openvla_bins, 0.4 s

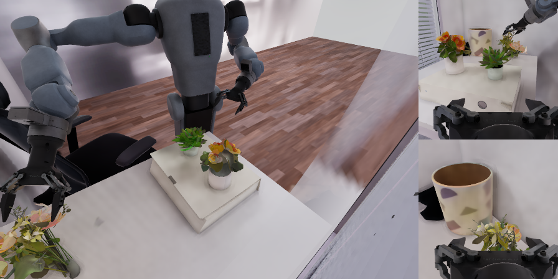R -398 182 453, 1 96 -28, -100 1 -1, 103. L 61 -119 862, -50 75 -42, -85 -33 41, 103. Camera 592, 0 -78 -63

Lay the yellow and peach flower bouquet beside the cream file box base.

128 152 121 128 128 128 245 128 128 128 128 128 128 254
